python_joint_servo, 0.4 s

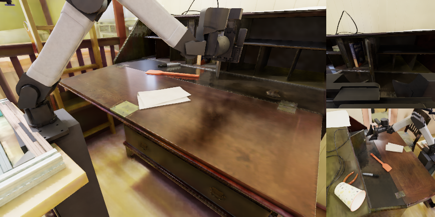R joints -37 132 93 36 -44 0, 565 -272 109, 99 14 -5, 14 -99 -4, 74. Camera -46 -525 225, 64 60 -48, 68 -73 -2
arm.servo_j([-0.639, 2.302, 1.617, 0.622, -0.776, -0.008])
arm.gripper.move(0.074)

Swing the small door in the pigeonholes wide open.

arm.servo_j([-0.701, 2.097, 1.474, 0.585, -0.872, -0.008])
arm.gripper.move(0.073)
